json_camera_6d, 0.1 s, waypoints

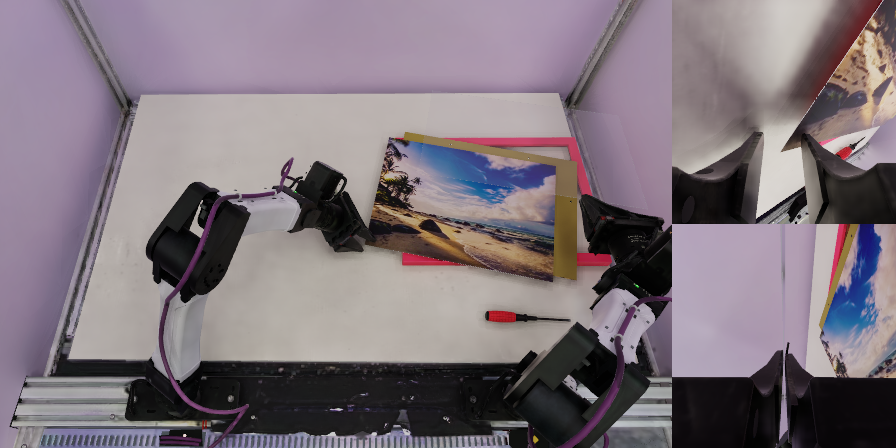R 452 -39 887, 8 -71 70, -2 70 71, 1. L 59 35 1068, 58 19 79, 71 -59 -38, 32. Camera 968, -1 -50 -86
{"right": {"position": [0.452, -0.039, 0.887], "rotation": [0.997, 0.072, -0.038, -0.024, 0.700, 0.714], "gripper": 0.001}, "left": {"position": [0.059, 0.035, 1.068], "rotation": [-0.393, -0.787, 0.476, 0.715, -0.587, -0.380], "gripper": 0.032}}

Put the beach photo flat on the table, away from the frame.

{"right": {"position": [0.452, -0.039, 0.887], "rotation": [0.997, 0.065, -0.040, -0.017, 0.697, 0.716], "gripper": 0.000}, "left": {"position": [0.060, 0.010, 1.049], "rotation": [-0.390, -0.808, 0.442, 0.590, -0.588, -0.554], "gripper": 0.032}}
